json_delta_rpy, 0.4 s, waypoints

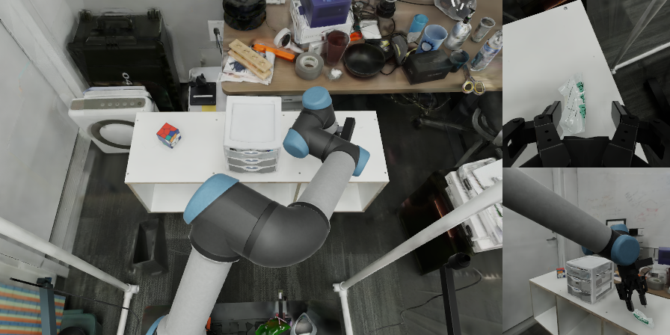R 652 -347 67, -14 -35 -93, -93 36 0, 60. Camera 89 -74 1116, 45 1 -89, 0 -100 -1

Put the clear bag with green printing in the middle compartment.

{"arm": {"position": {"x": 21.8, "y": 4.6, "z": -13.7}, "rotation": {"roll": -2.1, "pitch": 0.8, "yaw": 0.5}, "grip": 0.71}}
